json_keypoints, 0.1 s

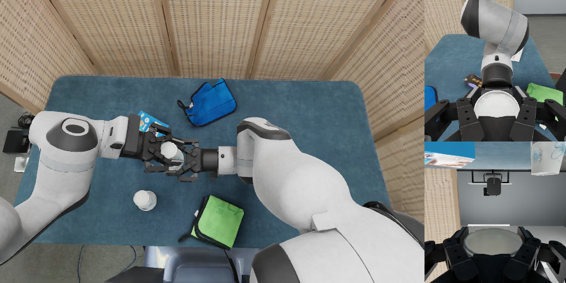R 447 136 174, -8 100 -1, -100 -8 0, 70. L 450 97 253, 7 -86 -50, -100 -8 0, 48. Camera 251 -3 873, 36 1 -93, 8 -100 2
{"right": {"points": [456.2, 16.4, 174.5, 491.7, 139.4, 173.8, 402.4, 132.6, 173.6]}, "left": {"points": [442.5, 200.5, 312.6, 416.5, 94.2, 252.9, 484.4, 99.5, 252.6]}}

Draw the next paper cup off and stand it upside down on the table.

{"right": {"points": [455.4, 16.4, 174.3, 491.0, 139.5, 173.7, 401.7, 132.7, 173.4]}, "left": {"points": [450.7, 201.0, 314.5, 424.5, 94.6, 254.9, 492.2, 99.9, 254.5]}}
